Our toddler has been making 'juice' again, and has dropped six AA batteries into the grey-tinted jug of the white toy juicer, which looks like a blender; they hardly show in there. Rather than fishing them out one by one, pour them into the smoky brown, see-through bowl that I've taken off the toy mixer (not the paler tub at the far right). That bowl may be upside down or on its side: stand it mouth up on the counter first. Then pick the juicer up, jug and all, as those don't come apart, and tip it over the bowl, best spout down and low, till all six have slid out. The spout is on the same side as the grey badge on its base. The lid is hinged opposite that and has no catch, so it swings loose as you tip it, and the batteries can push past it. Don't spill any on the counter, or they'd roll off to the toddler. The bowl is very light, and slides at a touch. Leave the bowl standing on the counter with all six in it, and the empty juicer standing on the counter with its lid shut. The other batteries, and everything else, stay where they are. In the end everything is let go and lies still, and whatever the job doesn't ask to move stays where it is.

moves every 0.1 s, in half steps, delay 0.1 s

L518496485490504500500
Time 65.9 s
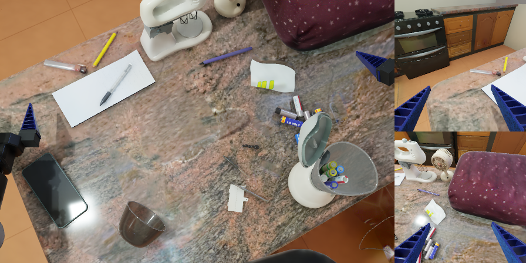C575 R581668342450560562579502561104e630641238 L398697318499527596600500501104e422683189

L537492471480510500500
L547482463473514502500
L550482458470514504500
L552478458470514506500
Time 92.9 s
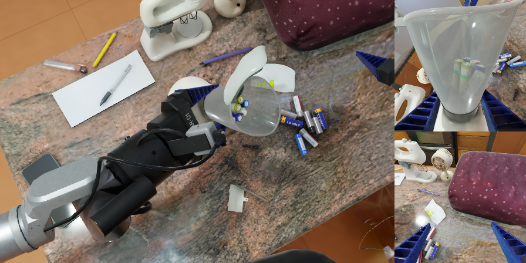C575 R581668342450560562579502561103e630641238 L510673312571530563541556428061e405644231

L436522519510498521490
L448518515509498516490
L459516511508500512490
L475510509505500507490
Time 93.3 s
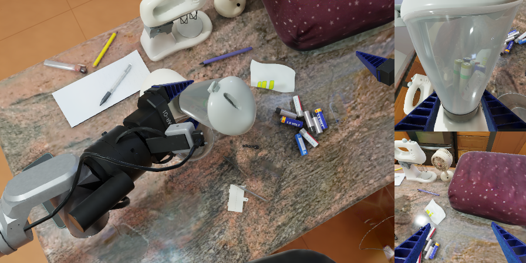C575 R581668342450560562579502561103e630641238 L499676315567534566534565432061e401638228

L478510507503500507490
L478508507505500507490
L474510508502498509490
L480508506503498507490
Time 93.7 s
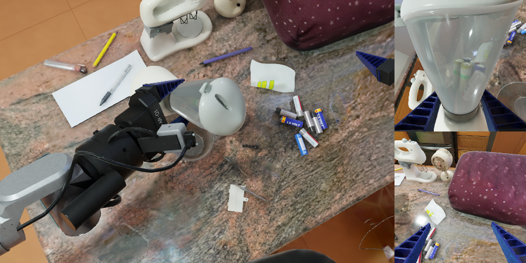C575 R581668342450560562579502561103e630641238 L494678316566536566530568433061e400636226

L482506506503500505490
L482506506503500505490
L480508506503498507490
L483506504503498505490
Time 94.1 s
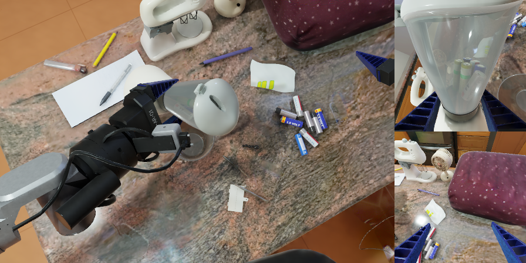C575 R581668342450560562579502561103e630641238 L491679316565536567529570435061e399635226

L489504504
L495502503
L497500503
L497500503
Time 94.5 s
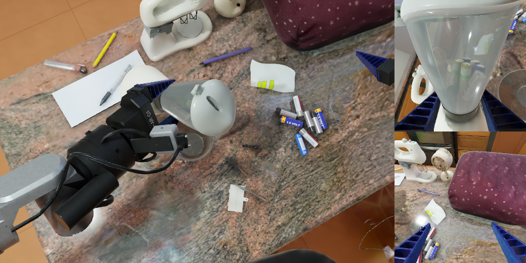C575 R581668342450560562579502561103e630641238 L490680317564537568528571435061e399635225

L497498503
L497498503
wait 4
L474510507504500509490
L450518512509500516490
L433526516510498521490
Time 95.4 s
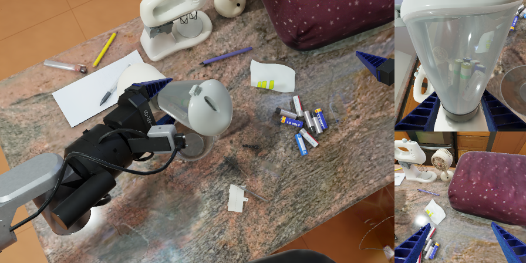C575 R581668342450560562579502561103e630641238 L487680318563537569525574437061e398635224

L436528512510500521490
L434530512509500523490
L431530513509498523490
L441528509511498525490
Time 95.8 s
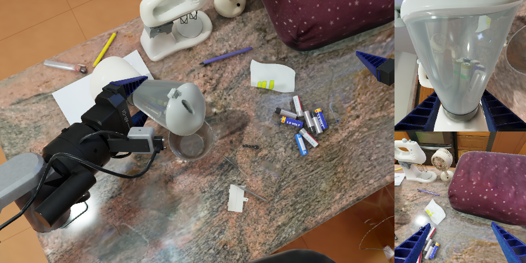C575 R581668342450560562579502561103e630641238 L474685321557541572513582444061e396633221

L448530505514500528490
L480524496516500530490
L507518489517498533490
L533504483514502528490
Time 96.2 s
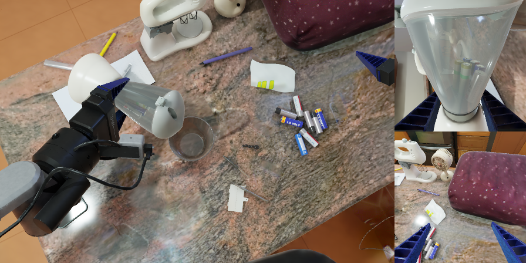C575 R581668342450560562579502561103e630641238 L466690321545544578491589455061e396635219

L531498482511502523490
L521494488512500521490
L521494488512500521490e508518508
L517494489510500521490
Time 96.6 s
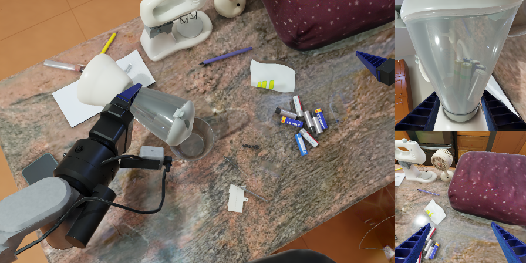C575 R581668342450560562579502561103e630641238 L470690319538544581478590462061e397638220

L517490489509502516490
L516488491509502516490
L516490491509500516490
L519490490507502514490
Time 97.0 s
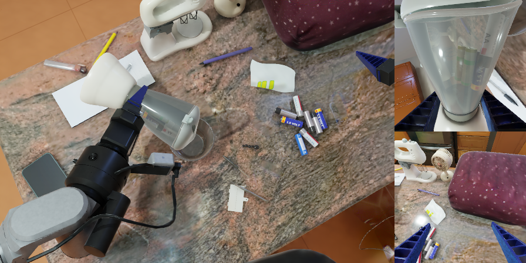C575 R581668342450560562579502561103e630641238 L472688318532543584466589468061e399640223

L517490489507502514490
L517488489509500516490
L521488488508500518490
L525488487508502518490
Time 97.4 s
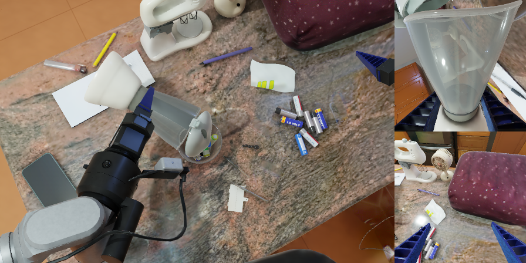C575 R581668342450560562579502561103e630641238 L475685317527541587456586474061e401641226

L526486485510502519490
L517494489506502511490
L508500493
hold
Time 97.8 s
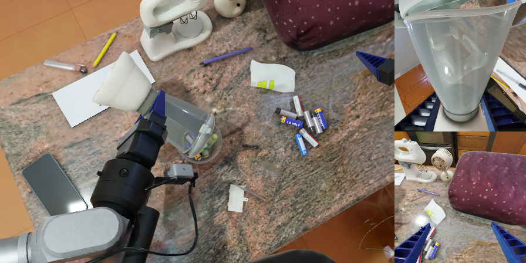C575 R581668342450560562579502561103e630641238 L479682315524538589447582479061e403643229

L498504498
L500504498
L500504498
hold
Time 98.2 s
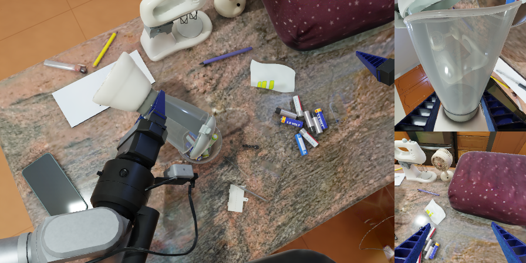C575 R581668342450560562579502561103e630641238 L479683315524539589447582479061e403643229

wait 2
L487500505494500489490
L473498512488500479490
L454496525486496472490
L453498528485498468490
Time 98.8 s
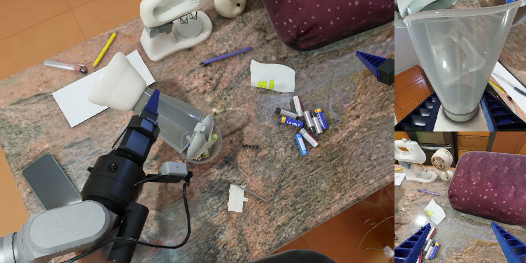C575 R581668342450560562579502561103e630641238 L475683316530542586458587472061e400639225

L454502525485498468490
L454502521484498470490
L467500509483498467490
L473498502483496467490
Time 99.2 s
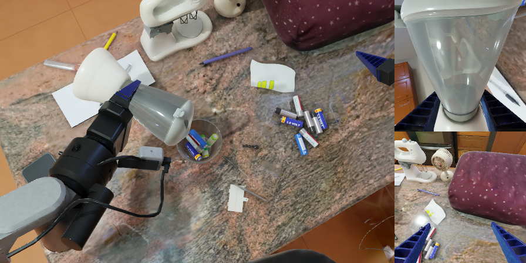C575 R581668342450560562579502561103e630641238 L468684319540544581477590462061e396633219

L484496490483498467490
L487494485483498467490
L490494481483498467490
L492494480483500467490
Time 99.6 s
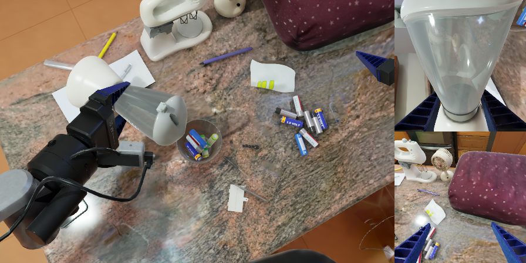C575 R581668342450560562579502561103e630641238 L466683317550544575499587450061e394629214

L492494480483500467490
L490496479483498467490
L493498478483498467490
L491502477481498467490
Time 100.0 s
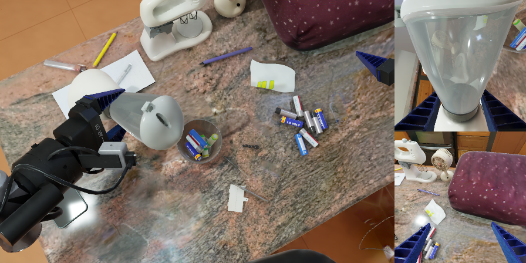C575 R581668342450560562579502561103e630641238 L466681311561538569521576439061e392626210

L491504477481498467490
L491504477483500467490
L493506478481500467490
L491508477481498467490
